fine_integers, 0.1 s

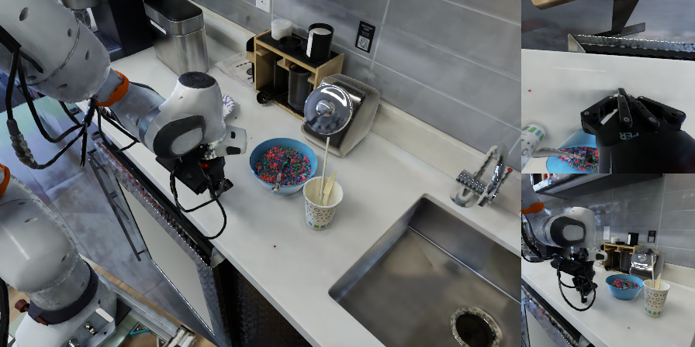R 364 -105 13, 0 -1 -100, 22 98 -1, 2. Camera -76 -512 741, 57 35 -74, 52 -85 0
36411,-10521,1271,3482,31217,-99,212

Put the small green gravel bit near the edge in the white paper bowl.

37435,-9681,3147,3483,31227,-103,36
